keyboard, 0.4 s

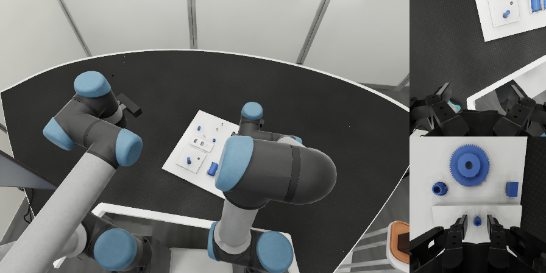R 167 1003 542, 0 100 0, 89 0 -46, 31. L -286 724 417, 0 100 0, 74 0 -68, 85. Camera 1051, -1 86 52, 100 2 0

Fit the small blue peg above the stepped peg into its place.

-
